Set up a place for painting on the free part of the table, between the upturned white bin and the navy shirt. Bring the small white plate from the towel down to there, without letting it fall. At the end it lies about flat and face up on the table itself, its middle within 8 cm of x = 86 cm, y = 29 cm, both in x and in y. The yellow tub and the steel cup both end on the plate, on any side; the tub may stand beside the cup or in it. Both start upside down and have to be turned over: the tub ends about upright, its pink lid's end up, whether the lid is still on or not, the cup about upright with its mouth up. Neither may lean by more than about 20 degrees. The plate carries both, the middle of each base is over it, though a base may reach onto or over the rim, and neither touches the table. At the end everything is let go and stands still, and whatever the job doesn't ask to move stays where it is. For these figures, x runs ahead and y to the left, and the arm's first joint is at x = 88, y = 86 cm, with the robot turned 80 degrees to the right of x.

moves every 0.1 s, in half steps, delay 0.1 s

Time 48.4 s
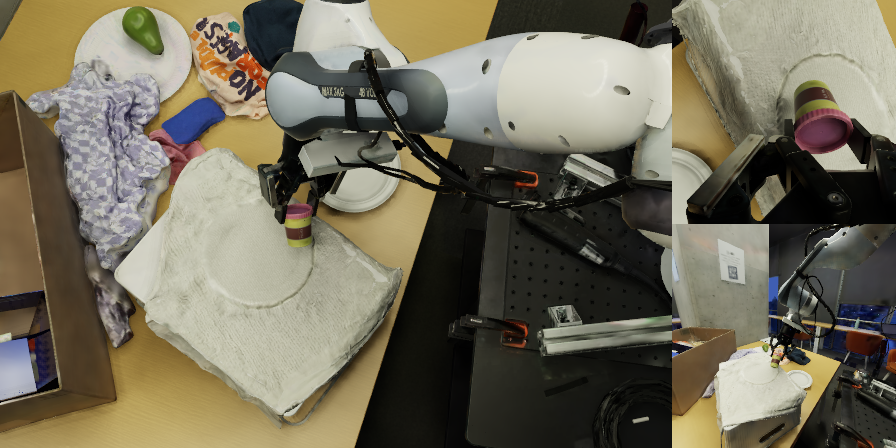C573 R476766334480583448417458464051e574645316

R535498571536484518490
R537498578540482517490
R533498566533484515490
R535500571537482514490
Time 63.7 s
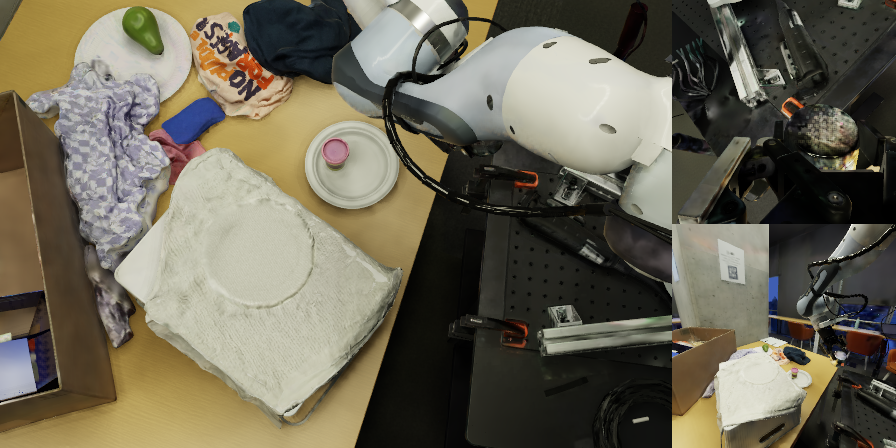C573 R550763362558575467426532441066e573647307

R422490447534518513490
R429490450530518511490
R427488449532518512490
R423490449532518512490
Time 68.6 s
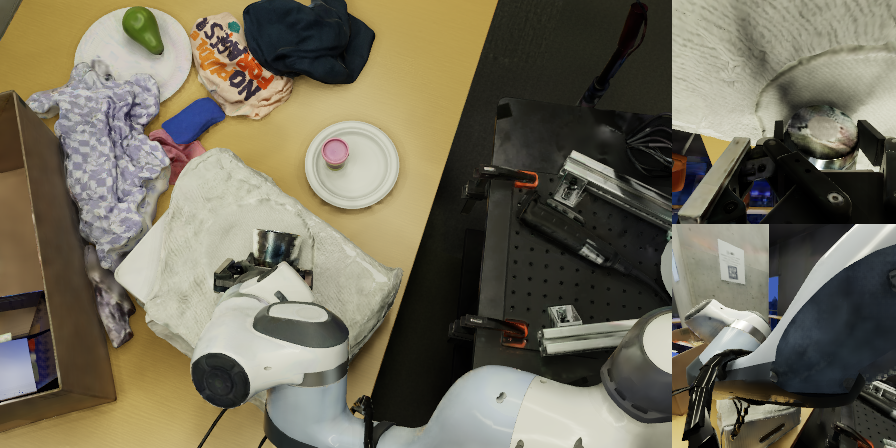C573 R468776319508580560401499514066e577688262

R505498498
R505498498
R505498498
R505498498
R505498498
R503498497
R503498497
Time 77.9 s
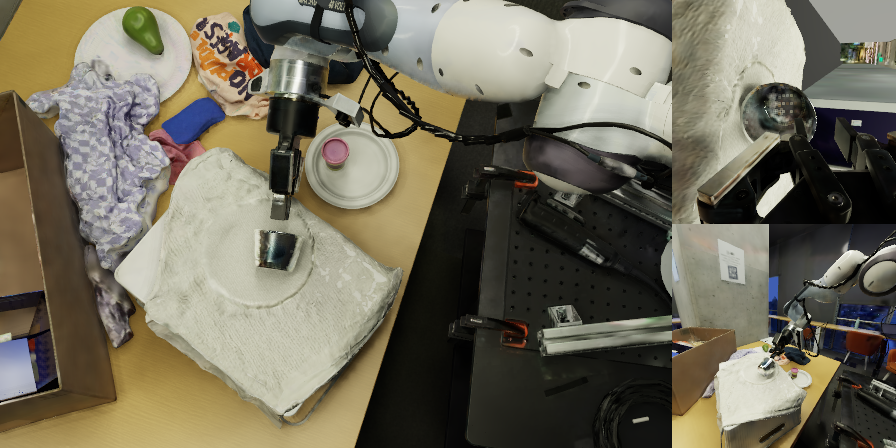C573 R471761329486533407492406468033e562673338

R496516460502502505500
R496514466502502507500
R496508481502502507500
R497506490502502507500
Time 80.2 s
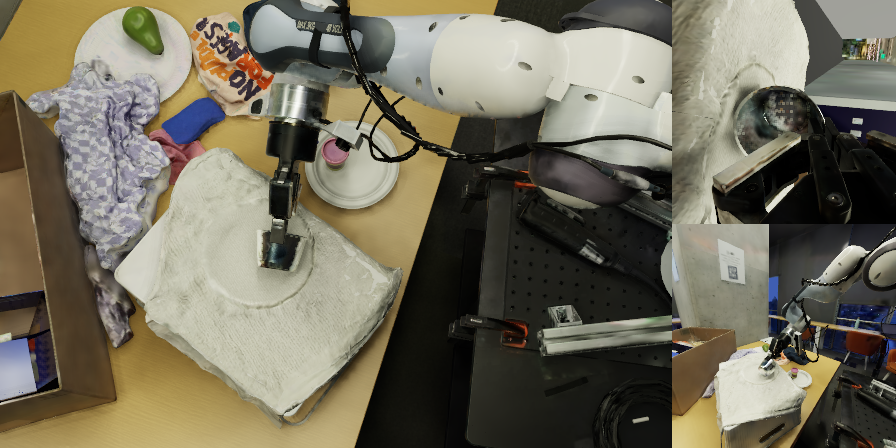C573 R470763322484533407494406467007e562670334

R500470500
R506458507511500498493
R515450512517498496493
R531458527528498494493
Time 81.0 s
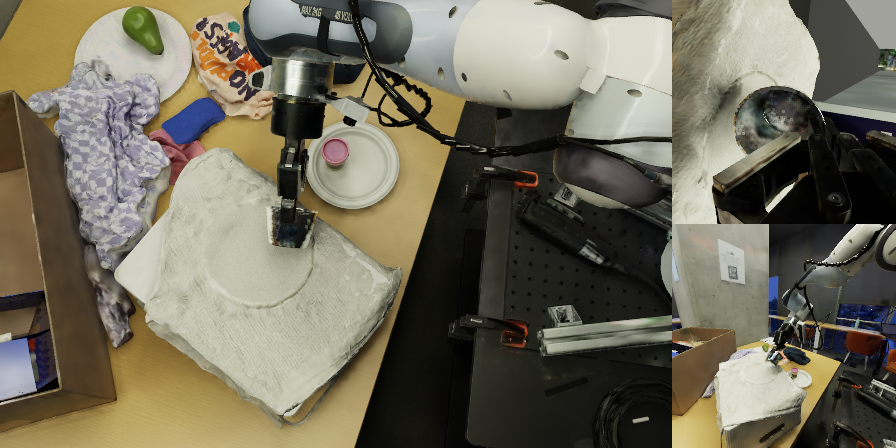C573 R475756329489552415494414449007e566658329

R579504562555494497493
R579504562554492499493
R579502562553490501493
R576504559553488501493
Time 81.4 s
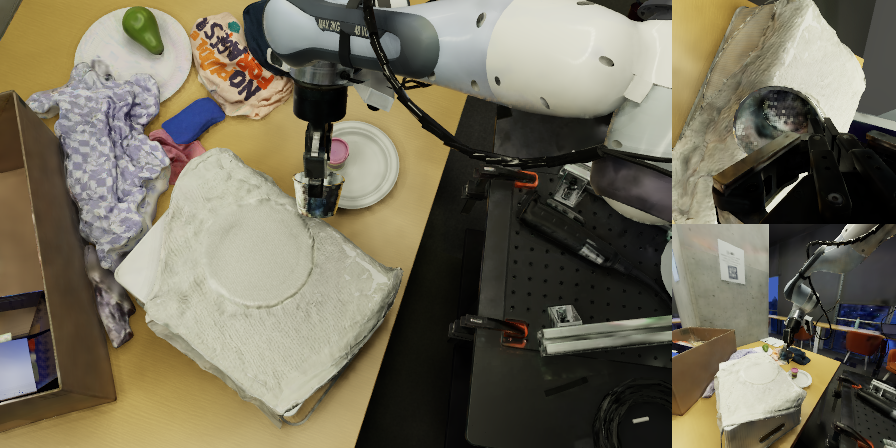C573 R486757340494574433494433426007e572648322

R574506558553488501493
R568516551552488503493
R563524547552486505493
R557540543550486504493
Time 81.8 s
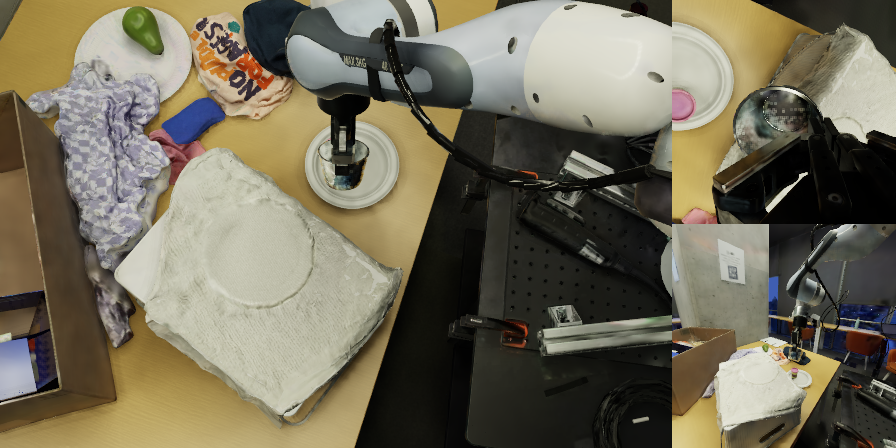C573 R496760350498591459499459409007e578640313

R553550539550486504493
R549556540552486505493
R548558544552484505493
R545558545552484505493
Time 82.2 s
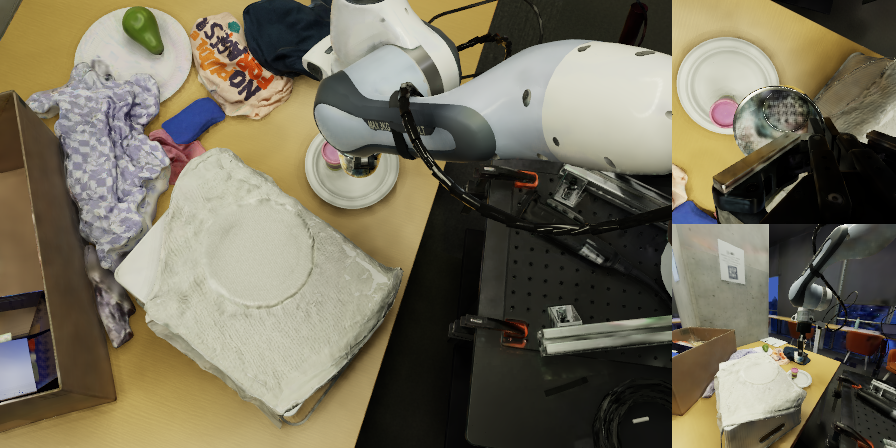C573 R502768355499598480505480402007e581638306

R542560548552484505493
R535570548546486502493
R530580546542488503493
R517562539530492501493
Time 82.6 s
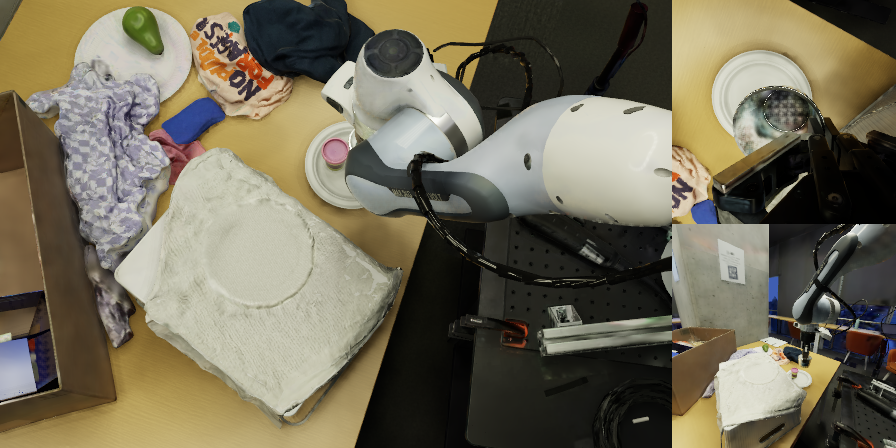C573 R509779359498600505514506401007e581641298

R505570532521496501493
R496576526514500503493
R491572524509500505493
R488576525507500505493
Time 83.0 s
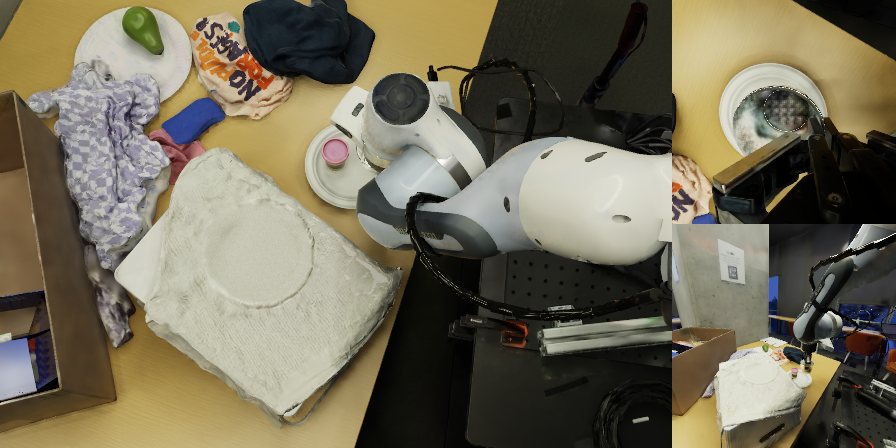C573 R512788360499599513516513402007e577646294

R484572526505500504493
R479566526504502506493
R477558526
R480544525
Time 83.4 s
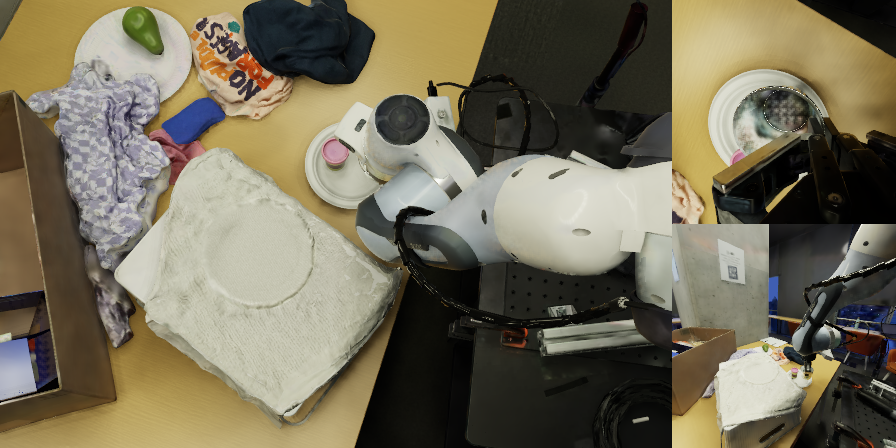C573 R512798360498599515517515403007e572652295

R480536525
R481532523
R481528521
R483528521
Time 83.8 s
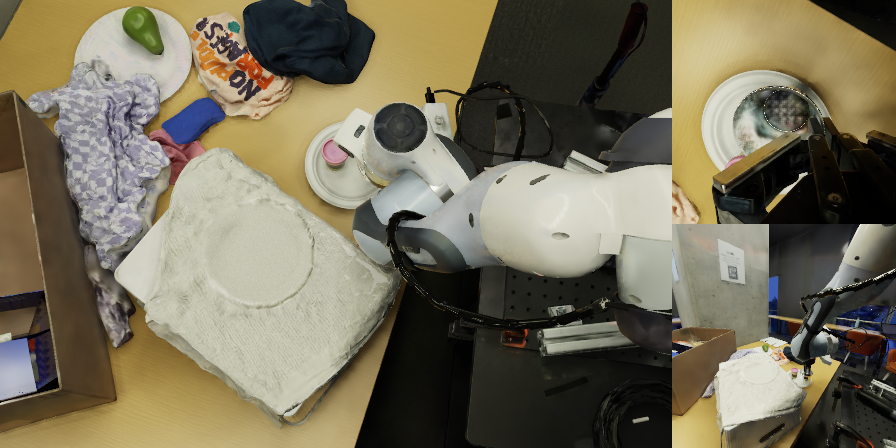C573 R512803360498599515516515403007e570656295

R483528521
R485528522
R485528522503500503493
R485522522
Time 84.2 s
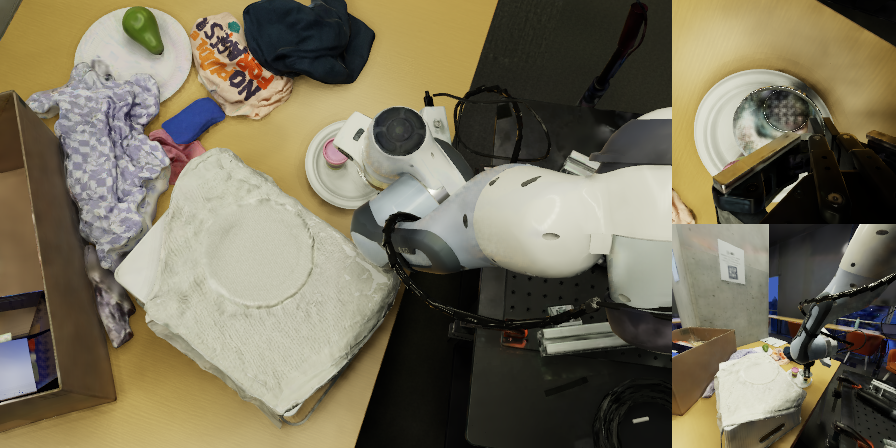C573 R512806360498599515516516403007e568658296

R488520521
R488520521
R490518520
R488514521
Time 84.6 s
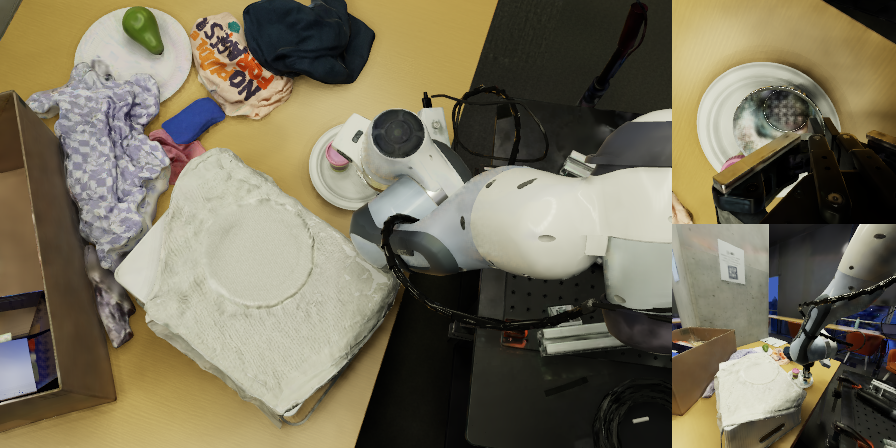C573 R512807360498599516517516403007e567659296

R488510521
R488508519
R491504514
R495502509
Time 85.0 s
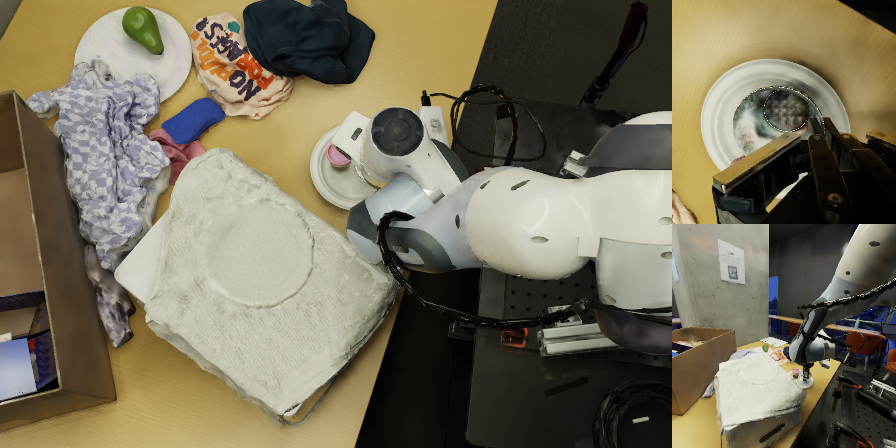C573 R510809363497599516516517403007e566661296

hold
hold
R500496496
R501498496
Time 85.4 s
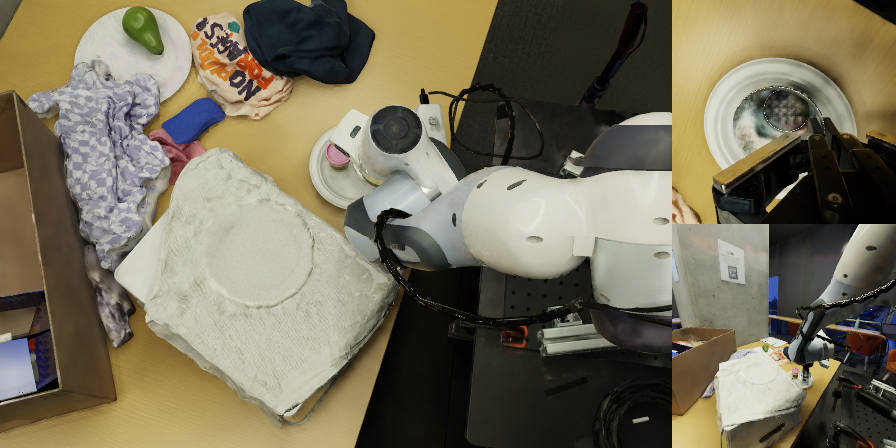C573 R510809363497599516516517403007e566662297

R501498496
R501498496
R501498496
R501498496
R501498496
R501496496
R503496499
R503496499
R503498499
R503498499
R504498500
R504498500
R504498501500500500515
R504498501500500500515
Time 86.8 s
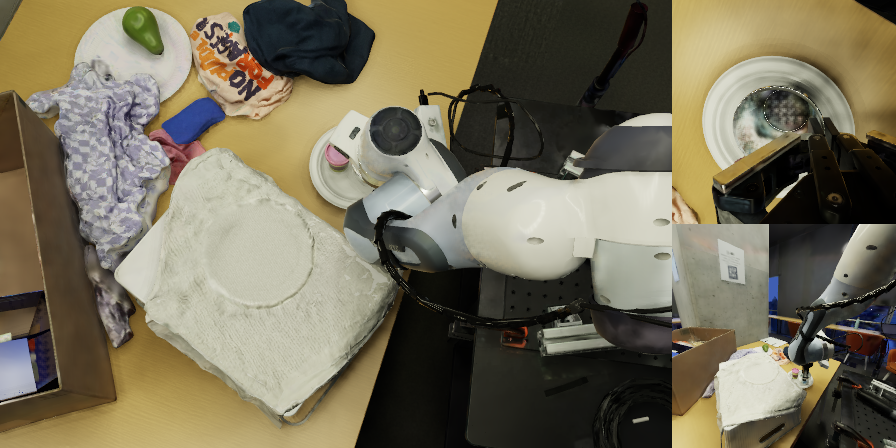C573 R510809363497599517516517403007e566662296

R503498499500500500515
R503498499500500500506
hold
hold
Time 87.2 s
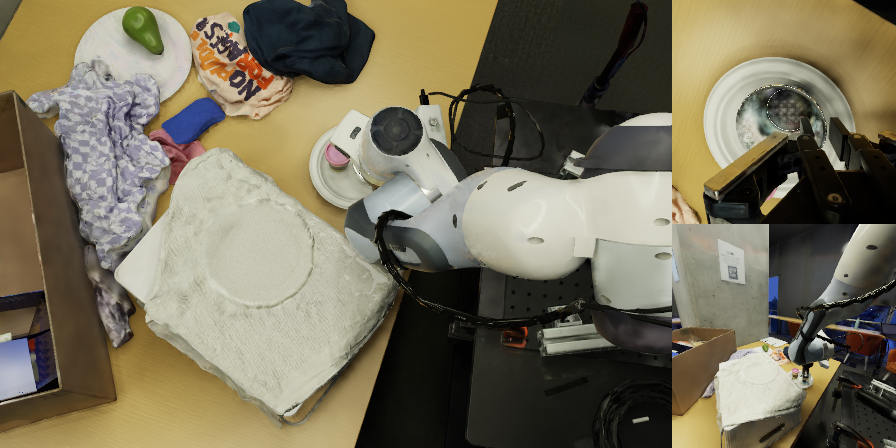C573 R510809363496599517516517403022e566662296

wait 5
R500486500
R500472500
R500448500500500500508
R503430499498500499508
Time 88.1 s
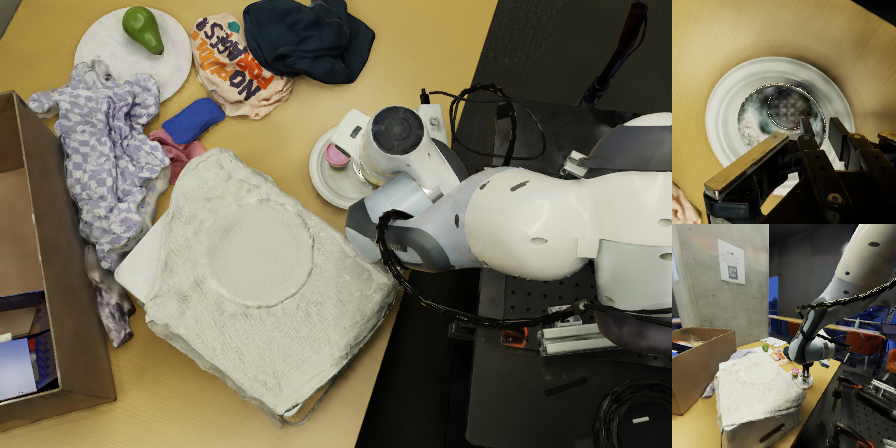C573 R510807363496598517516518403022e567660296

R504406495497500497526
R509390493495502496520
R511382489495504496540
R514382486495504496531
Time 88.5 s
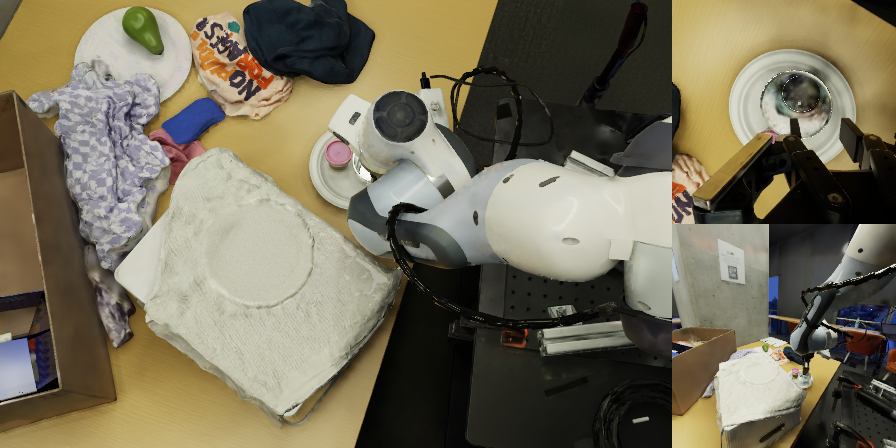C573 R508792365494598519517520404050e573652293

R515396484493504495538
R516408487493504495530
R515440489496504494521
R514466492496504494512
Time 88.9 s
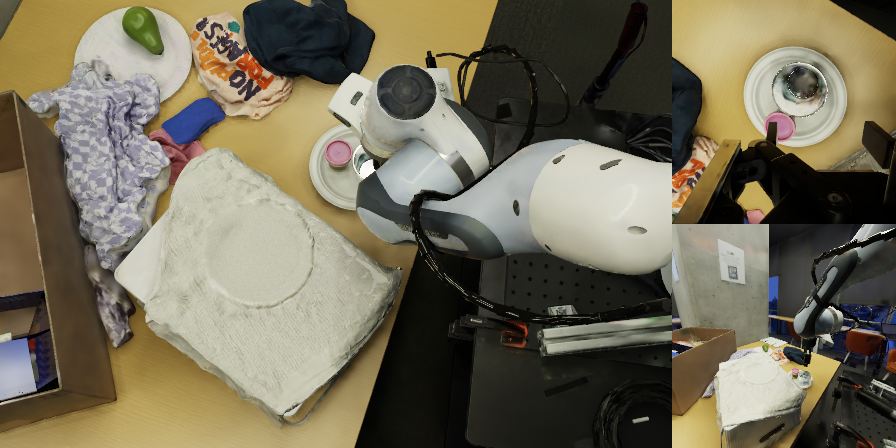C573 R508779364494598518517519403081e580644292

R511486493498504495500
R508496497498504495500
R505498498500504494500
R503496499500504496500
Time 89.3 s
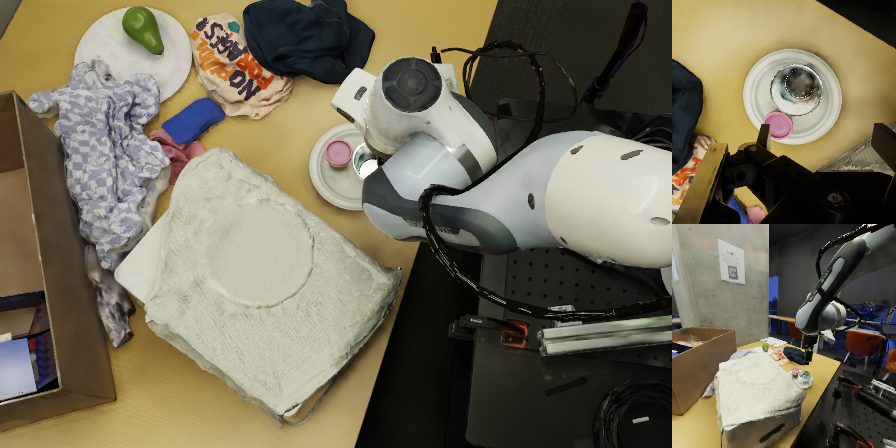C573 R510777363494598517517517403088e583641292

R500494500
R497494501
R496496500
R494496500
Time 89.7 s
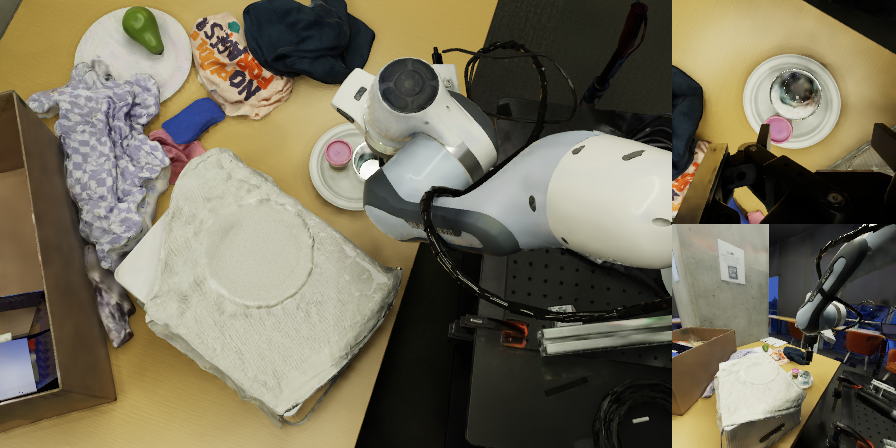C573 R511776363496598517516517403088e583641292

R494498500
R496500499
hold
hold
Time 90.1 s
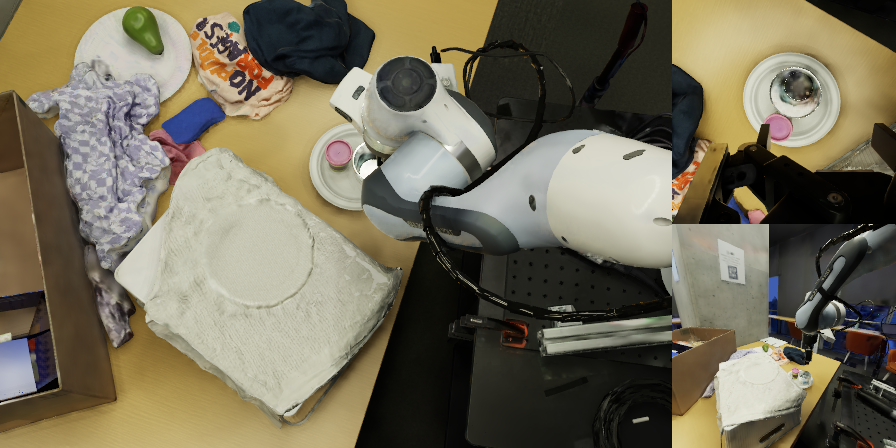C573 R510776363496599517516517403088e583641292

hold
hold
hold
hold
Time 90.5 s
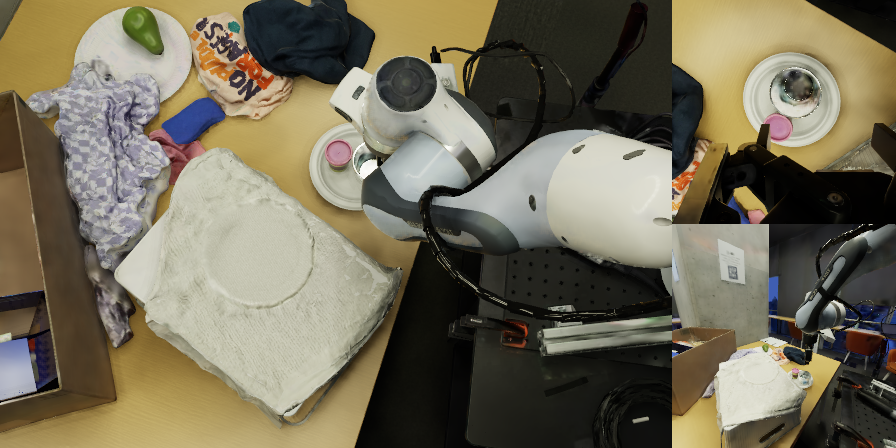C573 R510776363496599517516517403088e583641292

hold
hold
hold
hold
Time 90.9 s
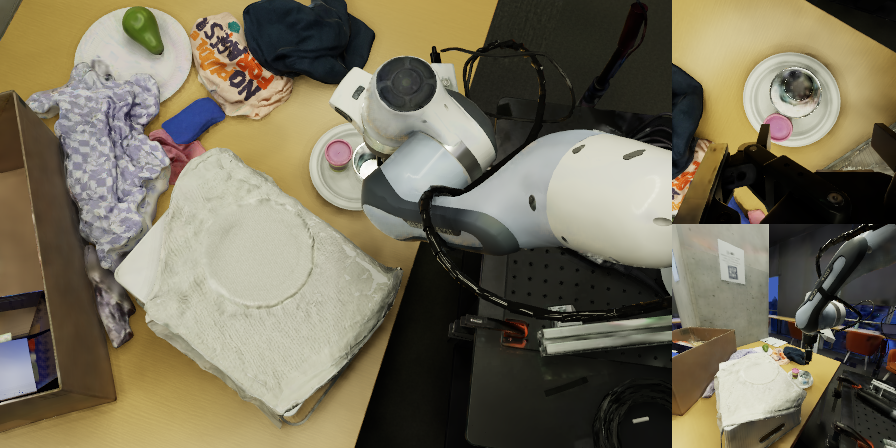C573 R510776363496599517516517403088e583641292

hold
hold
hold
hold
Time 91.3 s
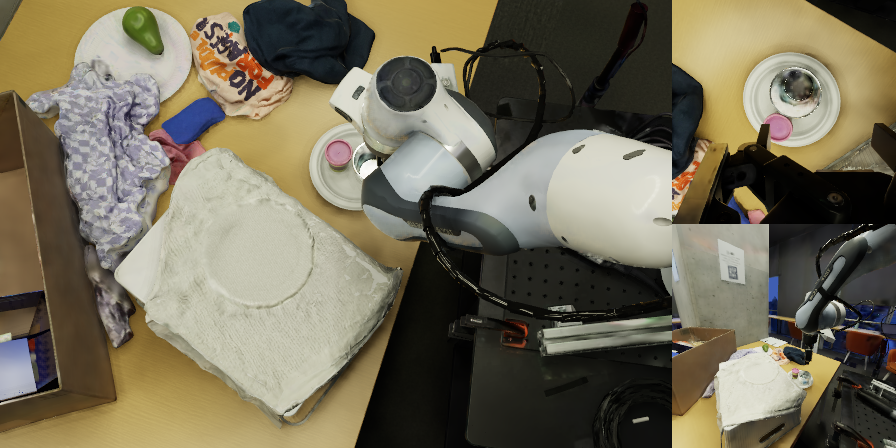C573 R510776363496599517516517403088e583641292

done
